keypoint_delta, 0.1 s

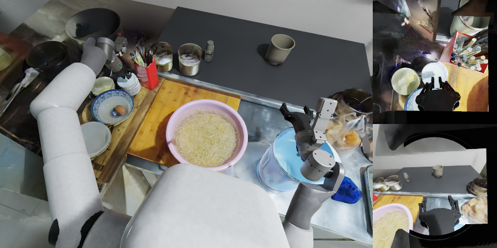R 407 605 420, 15 26 95, 99 1 -16, 72. L -280 741 683, 4 92 38, 100 0 -10, 14. Camera 861, 1 87 50, 100 -1 0

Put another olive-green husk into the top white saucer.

R500500500496500501504500499 L516477484514502488506502498
